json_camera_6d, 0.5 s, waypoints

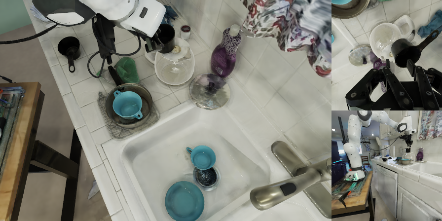R -23 -209 618, 33 5 94, -23 -96 14, 38. Camera 896, 0 -45 -89
{"arm": {"position": [-0.023, -0.209, 0.618], "rotation": [-0.914, 0.266, 0.305, -0.234, -0.962, 0.138], "gripper": 0.038}}

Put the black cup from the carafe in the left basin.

{"arm": {"position": [-0.002, -0.206, 0.668], "rotation": [-0.924, 0.218, 0.314, -0.184, -0.974, 0.133], "gripper": 0.038}}
